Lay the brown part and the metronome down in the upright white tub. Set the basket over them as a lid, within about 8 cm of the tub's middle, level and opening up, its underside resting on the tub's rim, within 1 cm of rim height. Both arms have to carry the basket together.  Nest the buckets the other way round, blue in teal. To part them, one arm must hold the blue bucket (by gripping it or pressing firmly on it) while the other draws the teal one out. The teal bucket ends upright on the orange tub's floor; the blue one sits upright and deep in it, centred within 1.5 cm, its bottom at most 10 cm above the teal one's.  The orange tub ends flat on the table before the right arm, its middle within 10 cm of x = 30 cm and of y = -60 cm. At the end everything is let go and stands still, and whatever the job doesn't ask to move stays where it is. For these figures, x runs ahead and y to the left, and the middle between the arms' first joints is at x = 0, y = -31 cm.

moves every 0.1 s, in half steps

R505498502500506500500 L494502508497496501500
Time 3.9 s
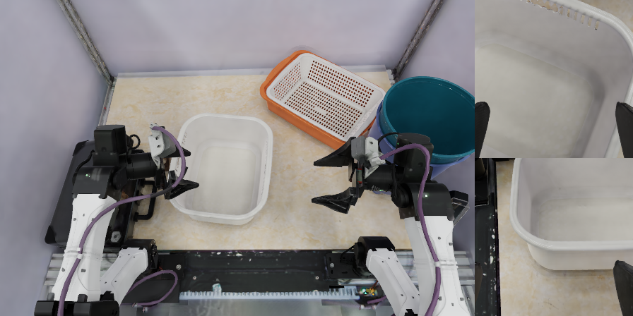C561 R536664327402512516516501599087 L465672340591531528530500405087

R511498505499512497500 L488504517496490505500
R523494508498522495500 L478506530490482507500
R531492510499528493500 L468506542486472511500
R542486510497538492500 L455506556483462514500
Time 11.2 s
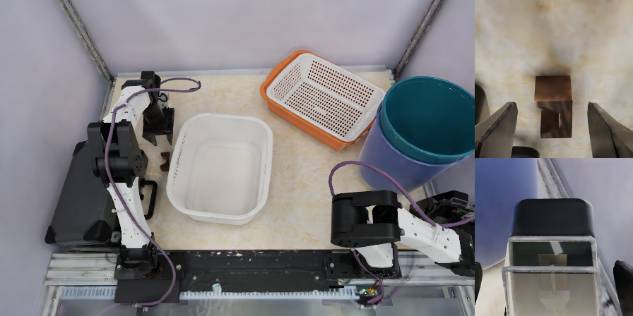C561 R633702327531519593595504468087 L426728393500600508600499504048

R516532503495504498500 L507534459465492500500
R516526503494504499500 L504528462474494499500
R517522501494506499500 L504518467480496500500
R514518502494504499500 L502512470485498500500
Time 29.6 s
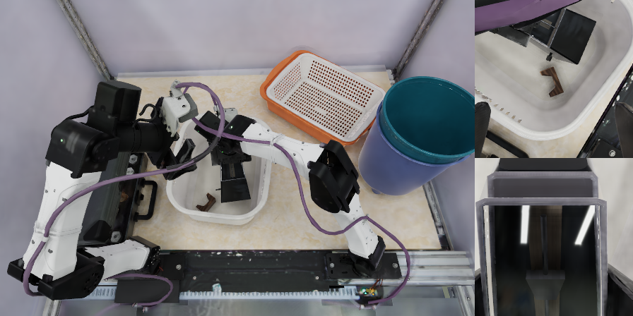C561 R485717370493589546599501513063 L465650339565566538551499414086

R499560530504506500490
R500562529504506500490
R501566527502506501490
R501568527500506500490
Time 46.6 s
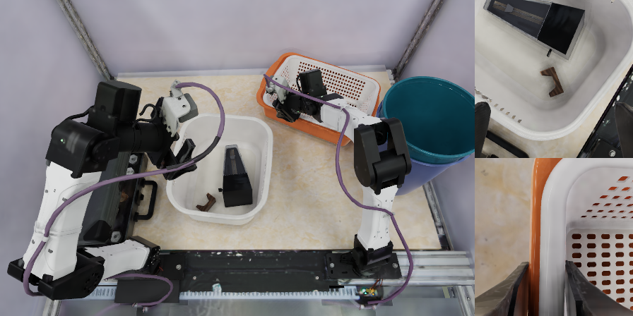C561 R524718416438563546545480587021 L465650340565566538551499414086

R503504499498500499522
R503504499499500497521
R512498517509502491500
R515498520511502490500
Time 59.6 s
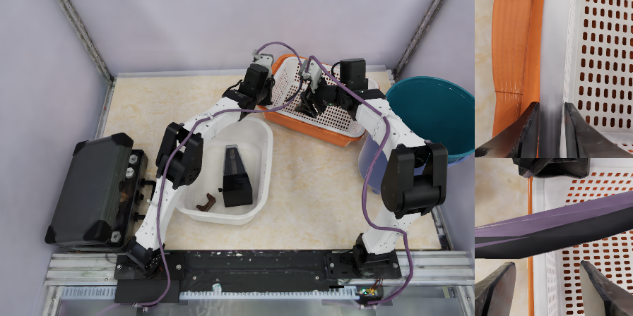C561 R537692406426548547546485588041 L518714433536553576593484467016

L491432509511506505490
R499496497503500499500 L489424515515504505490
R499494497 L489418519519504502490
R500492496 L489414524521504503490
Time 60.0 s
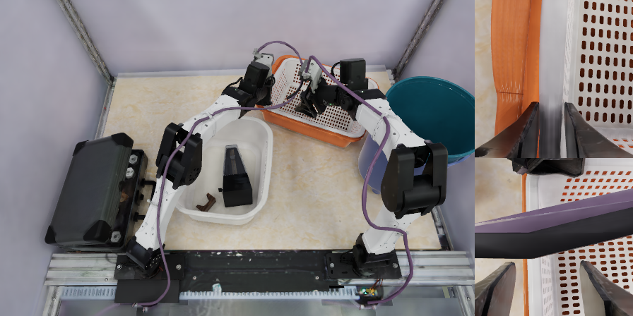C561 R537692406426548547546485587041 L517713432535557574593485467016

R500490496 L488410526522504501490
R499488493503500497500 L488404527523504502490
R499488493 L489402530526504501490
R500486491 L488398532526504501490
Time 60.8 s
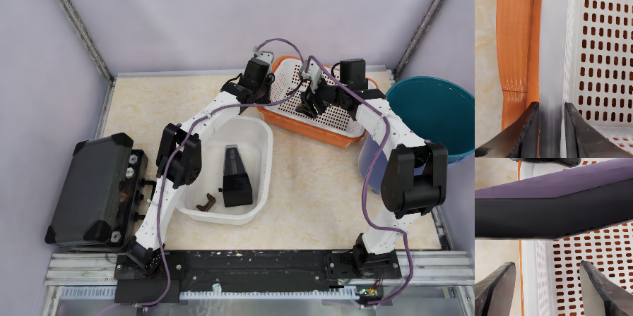C561 R538693406427549547547485587041 L516711431534560572594487467016

R499480493507500499500 L493404534529504498490
R499480493507498499500 L492406536529504498490
R499482493507498499500 L496408533530504496490
R499484493 L498418530527502494490
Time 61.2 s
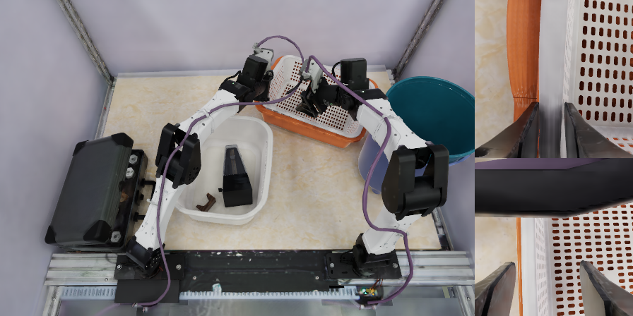C561 R538691406427549548547484587041 L514709433534558574593490465016

R498492495 L503426523523500493490
R499502497 L505432518519500491490
R499510497 L505436513516498490490
R498512499 L504442511514498489490
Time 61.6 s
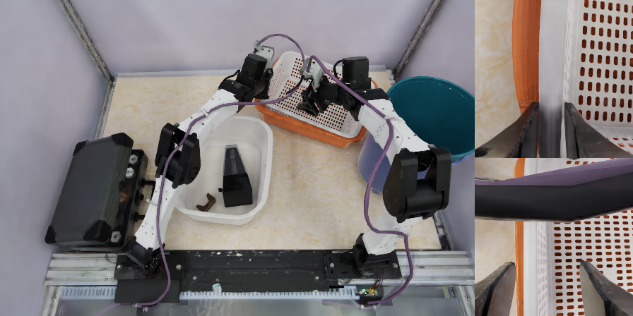C561 R538689406427548549546481587041 L514707434534556576593493463016

R498512499 L505446509511496490490
R498512499 L506456507509496489490
R499512497 L506474507504496491490
R498512499 L506492505501498492490
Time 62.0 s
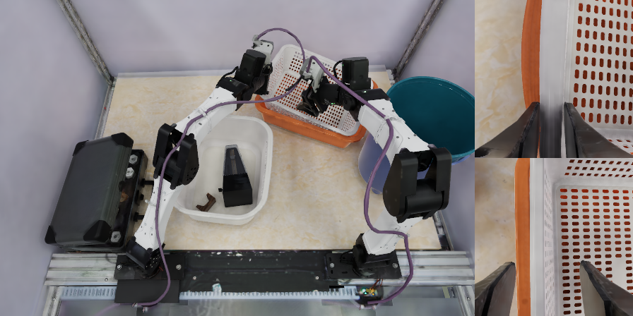C561 R538689406427548549546482587041 L513701435534552579593494464015

R498510499 L510496502500500491490
R497506501 L511496500500500491490
R497504501 L512498499499500493490
R497504501 L510500498499500493490
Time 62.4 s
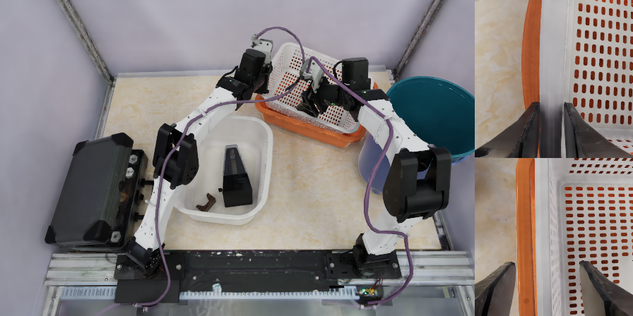C561 R538690406427548549546482587041 L514700436534550579593493465015

R497504501 L508502497
R497504501 L507502499
R497504501 L505506498
R497504501 L503506497
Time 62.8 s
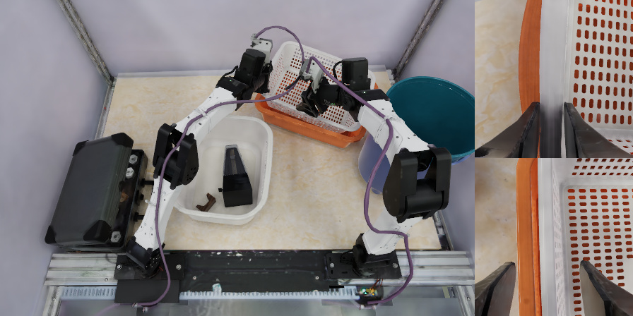C561 R538690405427548549546482587041 L514700436535550580593491465015

R499504502 L503506497
L502506496
L502506496
L501506498
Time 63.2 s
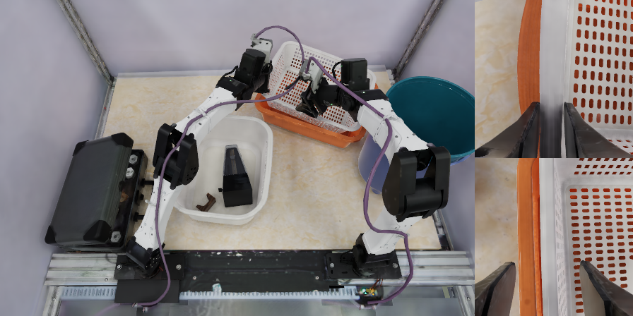C561 R538691406427549548546482587041 L514700436535550579593490465015

L501506498
L501506498
R503514503 L501506498
R504530506503498499500 L501506498
R507554510504494500500 L501506498
R508566510507490499500 L501506498
R510556511509490500500 L501506498
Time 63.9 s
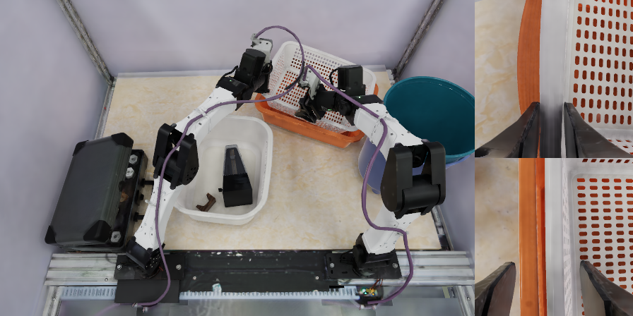C561 R538698406427550547545483588041 L514700436535550579593490465015

R505538513510490502500 L501506498
R506520516512494503500 L499506497
R503514517511494505500 L499506497
R503516512507496503500 L498506499
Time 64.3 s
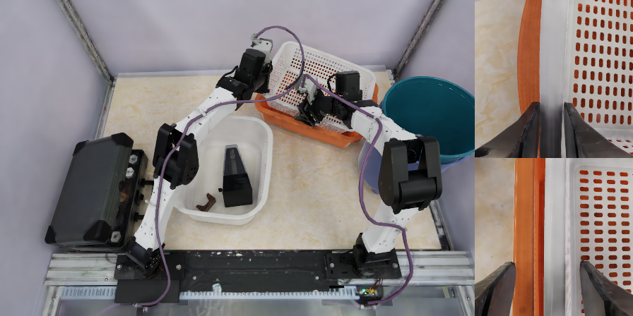C561 R538705407427550546543480588041 L514700436535550579593490465015

R502516510505496504500 L498506499
R503514508505496504500 L498504499
R504514506505496504500 L501504498
R504514506505496504500
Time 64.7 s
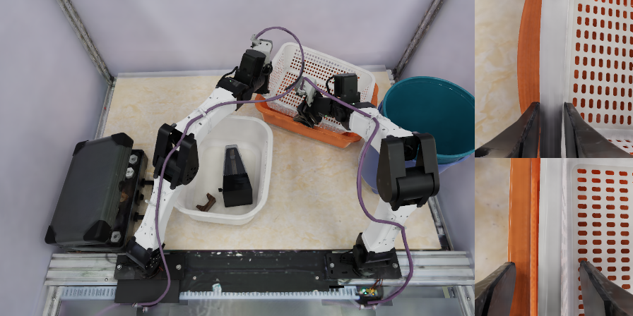C561 R538708408427550546542480588041 L514700436535550579593490465015

R505514504505496504500
R505506504505496504500
R505500502503496503500
R505498502
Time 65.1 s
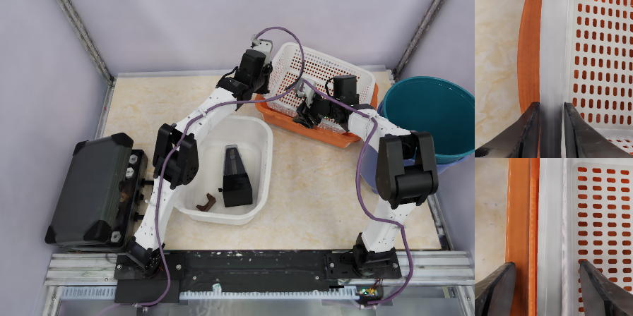C561 R538710409426549547542479588041 L514700436535550579593490465015

R506498501
R506498501
R506496501
R506498501
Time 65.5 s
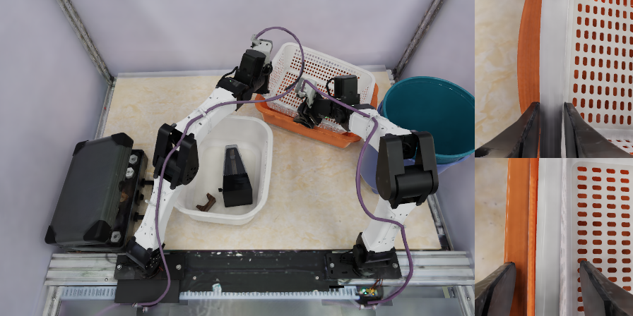C561 R538710409426548546542479589041 L514700436535550579593490465015

hold
hold
R496498500
R497498501
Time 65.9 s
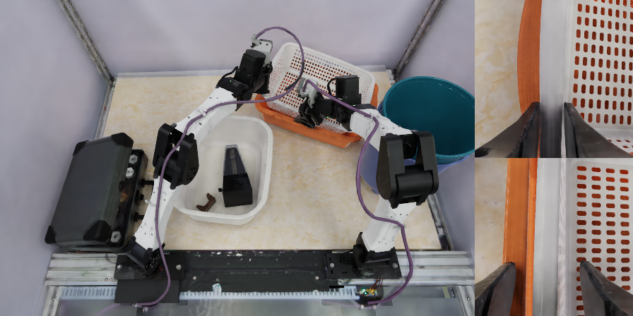C561 R539710409425548546541480589041 L514700436535550579593491465015

hold
hold
R499498502502502501460
R499498502502502501460
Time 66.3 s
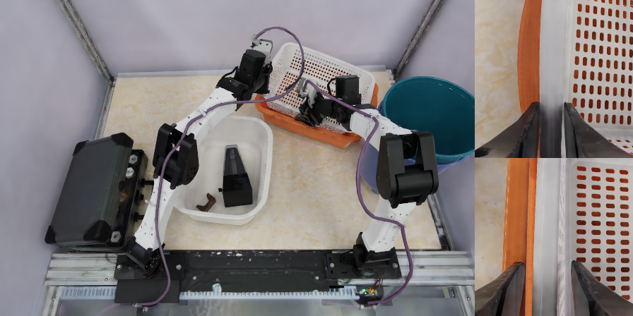C561 R538709409425547546541479589022 L514700436535550579593491465015

R500498500500500500470
R501502498498502499487
R501502498498502499487
R501502498498502499487
R499488497 L496488498499502497490
R495476496498504495490 L495476498
R488452492499504493490 L487456494499504493490
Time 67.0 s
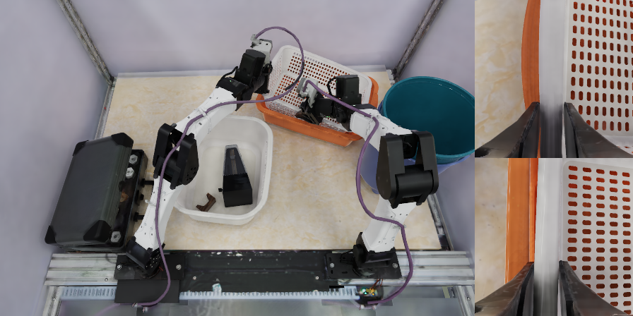C561 R538709409425547546541479589013 L514700436534550579593491465015

R483430490498506490490 L480434491498506490490
R466404487499508488490 L466410489499508488490
R452380485501508487490 L451384487501508487490
R439372479502510490490 L440376482503508488490
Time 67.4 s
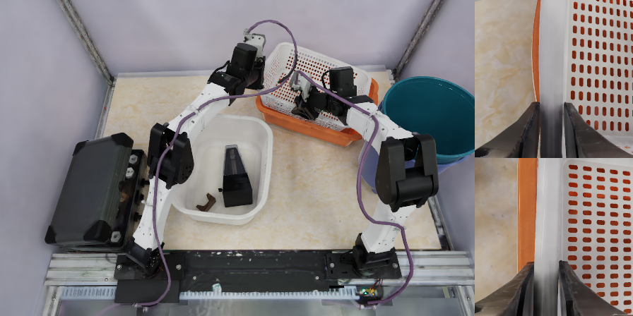C561 R533701408428552546541479589013 L509694436538550578592486464015

R434376472501510492490 L436380476500510489490
R431396462499512493490 L435398469497512492490
R432412456494512495490 L440418464494512495490
R450436460494512495490 L454440466494512495490
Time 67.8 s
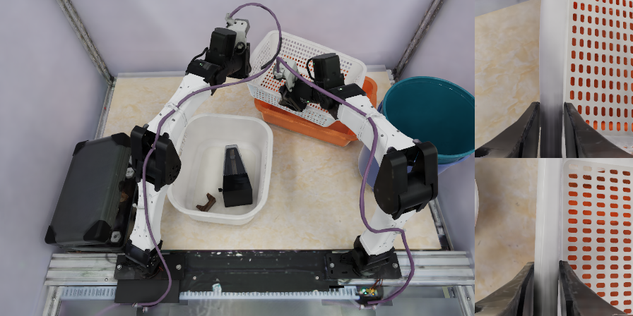C561 R523688406430553548544478587013 L500682434541549577591484461015

R450442455494510495490 L456446462494510495490
R445444451494510495490 L454446457494512495490
R453450454494510495490 L459452460495510496490
R444450448495510496490 L451452454495510496490
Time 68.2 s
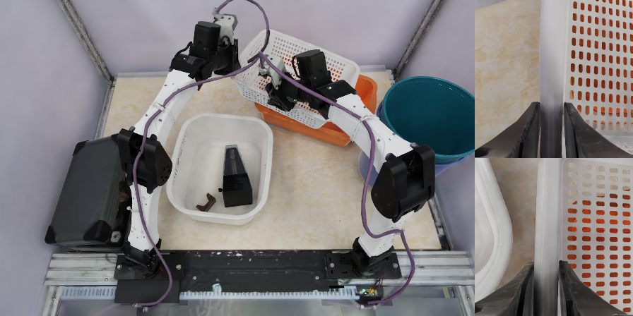C561 R513681401433555550547480586013 L490675430544551574590483459015

R444452444495510496490 L451456449494510495490
R454462446494510495490 L460466453494510495490
R449460442494510495490 L458464448494512493490
R447460439494510495490 L456464447494512493490
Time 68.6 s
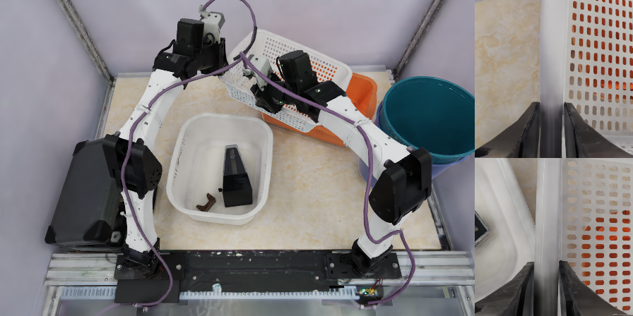C561 R504677395435556551549480585013 L482671425546553572589482457015

R455468444493508497490 L463472450494512493490
R449468442495508498490 L459470446494512493490
R445472438495508498490 L455474444494512493490
R454478442493508497490 L462482448494512495490
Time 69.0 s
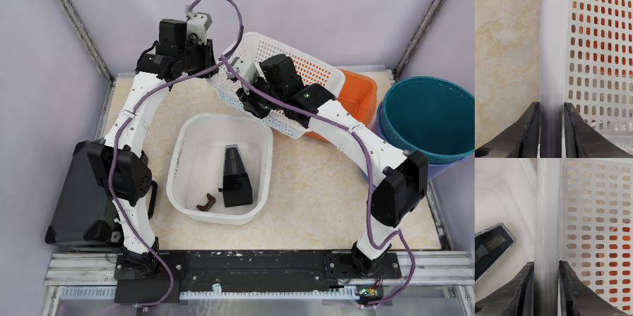C561 R497673390436556553552481583013 L476667420548553570587481455015

R448478439494508495490 L457480445494512495490
R442480439495508496490 L453482444495510496490
R450490445494508495490 L459492451494510495490
R443494441493508497490 L452496445494510495490
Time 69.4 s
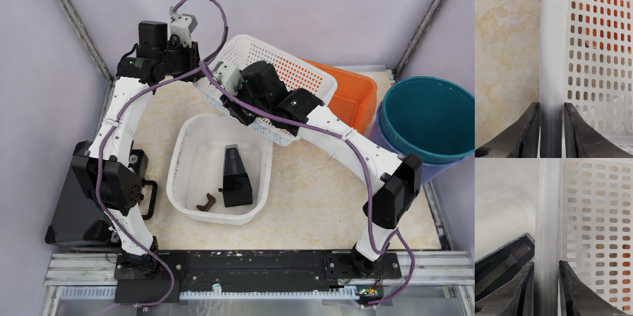C561 R487668381438556555554481582013 L467663412551553568585480452015

R442494439494508495490 L453494444494510495490
R450498445494508495490 L461500450494510495490
R447498439495508496490 L458496443494510495490
R446500434495508496490 L457498439495512496490
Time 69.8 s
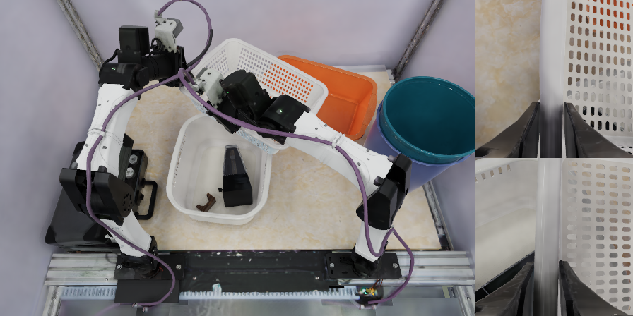C561 R478666374439556556557480580013 L459661406552552567584480450015

R455504440494508495490 L466502445494512495490
R450506436494508493490 L460504438494510495490
R449508433496508494490 L461504436494512493490
R457512439494508493490 L469510442493512492490
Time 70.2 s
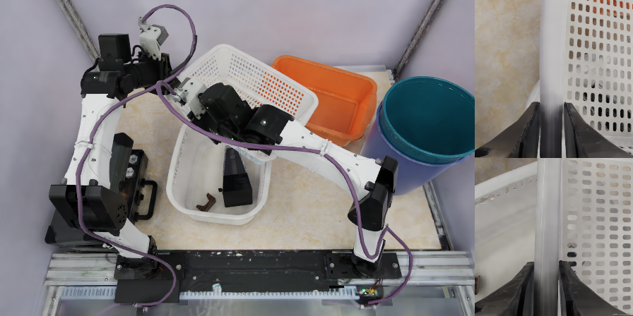C561 R470665366441556558558480579013 L451659398554552567583481448015

R454514433496508494490 L465510436494512493490
R453516430497510492490 L466510434494514493490
R461518436497510492490 L474514440493514492490
R459520435497510492490 L473518439493516490490
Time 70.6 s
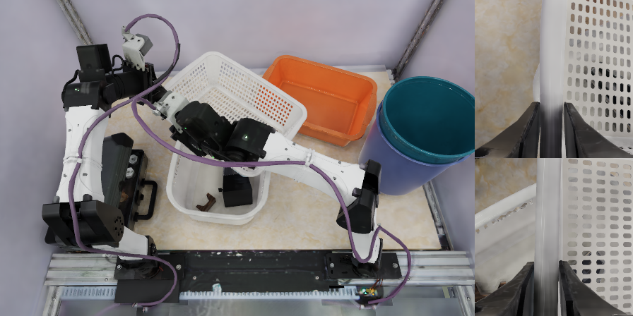C561 R461665358442555561561479577013 L443658391555550567582483446015

R464526438498510490490 L480524443492516490490
R466530439496510489490 L482530443490516489490
R477526450498508490490 L490524454490514489490
R484526458498508490490 L498526460490514489490
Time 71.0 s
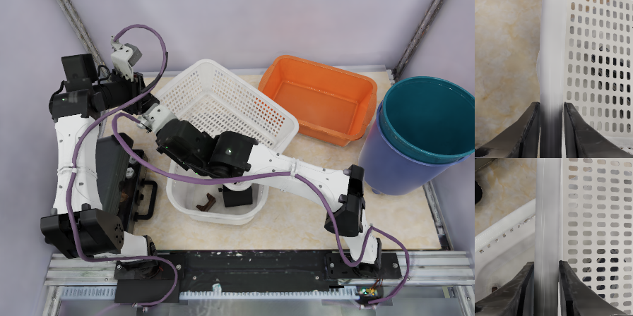C561 R455667352445555563564478574013 L438659385557549566580484443015

R490528463498506490490 L503530464489514486490
R490530463496506489490 L504532467489514486490
R490530465498504490490 L503530469489512486490
R492526468498504490490 L506524472489512486490
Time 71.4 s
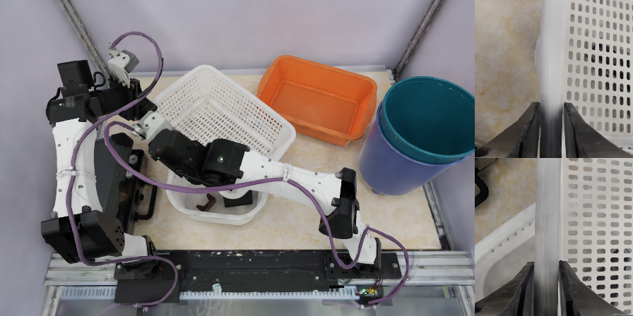C561 R453669349447555564565478573013 L437662382559549565579483441015

R494524469498504490490 L506524472489512486490
R494522469498504490490 L506522472489512486490
R494524469498502490490 L506524472489512486490
R498524471498502490490 L508522473489510486490
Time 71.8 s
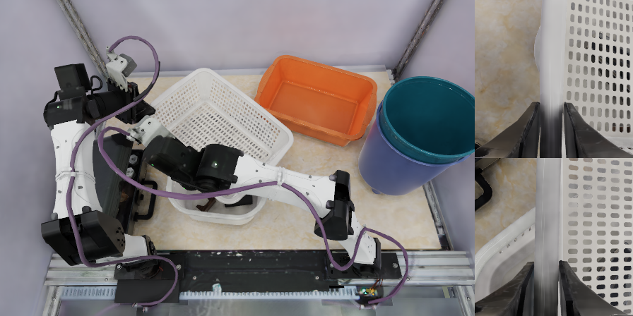C561 R451670347449555566567477571013 L436663381560548563578483439015

R501520474498500490490 L511520476489510486490
R504518477498500490490 L514516480489508486490
R505516480498500490490 L515514482489508486490
R506516481498500490490 L515514482489508486490
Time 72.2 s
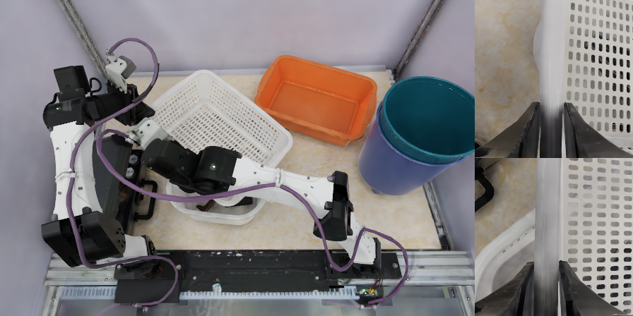C561 R451671346449555566567477571013 L435663380561548563577483439015

R506516481498500490490 L515514482489508486490
R506514483498500490490 L514514484488508488490
R505512485497498492490 L513510486490506489490
R505512489499498493490 L511508490491506491490
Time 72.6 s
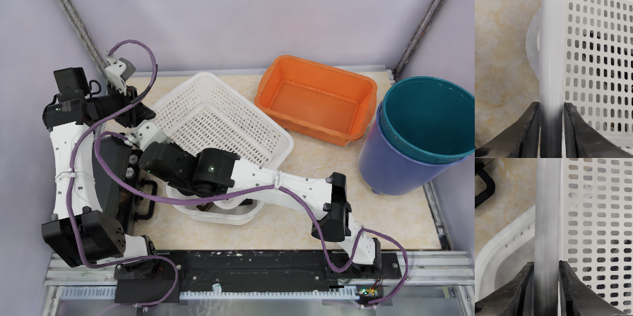C561 R451671345450556566567477570013 L436664379563548561576480438015

R503512493499498493490 L510508493493504492490
R503510497498498495490 L509506495494504493490
R501510498 L507506499494502495490
R500508500 L504504500
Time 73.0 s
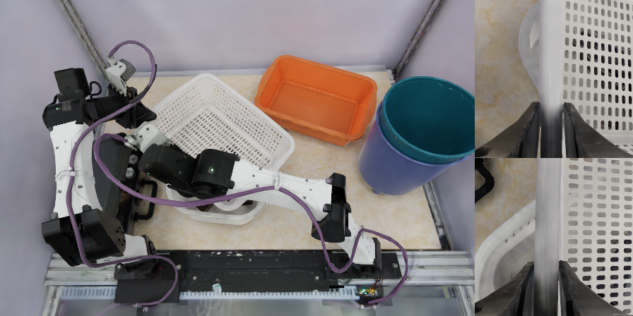C561 R451672344451557566567476570013 L437665378565547559574477437015

R499508502
R498504504
R497502503
R497502503 L500496500
L500496500
L500496500
L500496500
L500496500
L500496500
L500496500
R497510501499498497490 L499510502499498497490
R499522502498498495490 L497526501498498495490
